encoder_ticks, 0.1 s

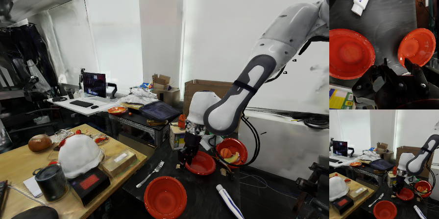R joints -13 51 23 -112 -16 162 14, 577 163 123, -1 22 -98, -3 97 22, 51. Camera 323 524 565, 70 -62 -36, -66 -75 1
1904,2630,2310,774,1866,3887,2204,51

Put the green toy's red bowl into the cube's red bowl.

1921,2660,2311,791,1875,3913,2220,52
